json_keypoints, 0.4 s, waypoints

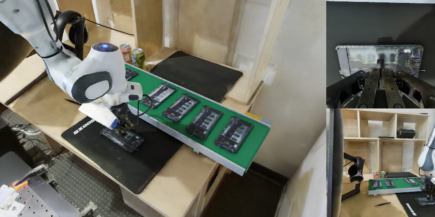R 458 -12 26, -1 0 -100, -1 -100 0, 2. Camera 102 -468 646, 60 44 -67, 59 -81 -1
{"arm": {"points": [458.7, -11.9, 145.8, 458.1, -0.5, 25.9, 457.8, -22.9, 25.8]}}

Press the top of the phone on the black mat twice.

{"arm": {"points": [456.5, -12.0, 138.2, 456.9, -1.7, 18.2, 456.6, -22.0, 18.2]}}
